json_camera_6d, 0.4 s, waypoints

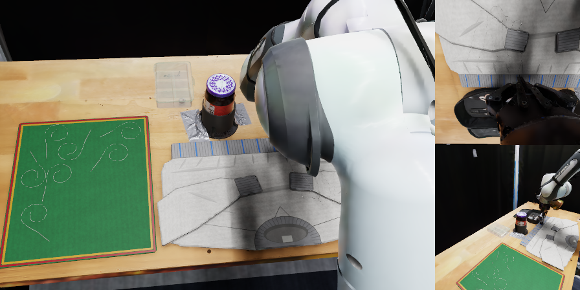R 169 -8 1041, -8 60 80, -99 5 -14, 1. Camera 856, 8 -58 -81
{"arm": {"position": [0.169, -0.008, 1.041], "rotation": [0.123, 0.801, -0.586, -0.989, 0.053, -0.136], "gripper": 0.001}}

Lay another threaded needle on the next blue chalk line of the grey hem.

{"arm": {"position": [0.170, -0.010, 1.049], "rotation": [0.126, 0.813, -0.568, -0.990, 0.063, -0.130], "gripper": 0.000}}
